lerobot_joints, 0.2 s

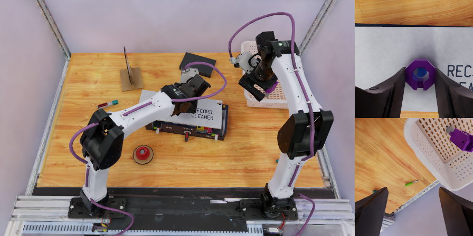R joints 7 109 112 -77 3 -45, 391 -295 206, 25 -2 -97, 75 -62 21, 73. L joints -48 112 93 -38 -28 -31, 367 -4 141, 67 -4 -74, -12 -99 -5, 40. Camera -171 17 974, 50 1 -87, 1 -100 0
{"right_j1.pos": 6.5, "right_j2.pos": 109.1, "right_j3.pos": 111.5, "right_j4.pos": -77.4, "right_j5.pos": 2.9, "right_j6.pos": -45.2, "right_grip.pos": 86, "left_j1.pos": -47.8, "left_j2.pos": 112.3, "left_j3.pos": 93.5, "left_j4.pos": -37.8, "left_j5.pos": -27.8, "left_j6.pos": -31.3, "left_grip.pos": 47}

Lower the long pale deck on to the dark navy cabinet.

{"right_j1.pos": 6.5, "right_j2.pos": 109.1, "right_j3.pos": 111.5, "right_j4.pos": -77.4, "right_j5.pos": 2.9, "right_j6.pos": -45.2, "right_grip.pos": 86, "left_j1.pos": -48.1, "left_j2.pos": 112.1, "left_j3.pos": 94.3, "left_j4.pos": -34.7, "left_j5.pos": -25.9, "left_j6.pos": -31.1, "left_grip.pos": 0}
